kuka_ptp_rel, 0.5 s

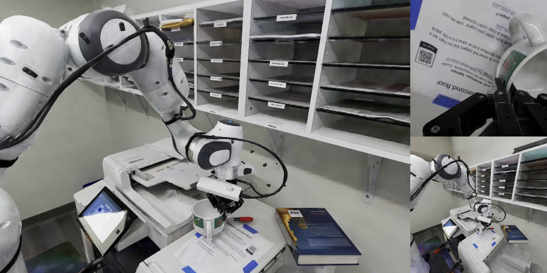R joints 5 34 -9 -115 12 148 -30, 595 -37 81, -1 4 -100, -26 96 4, 7. Camera 14 -469 632, 71 63 -33, 66 -75 -1

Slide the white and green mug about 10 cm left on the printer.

PTP_REL {A1 -0.14, A2 1.03, A3 0.23, A4 0.30, A5 0.28, A6 0.73, A7 -0.19}
GRIP(0.4)
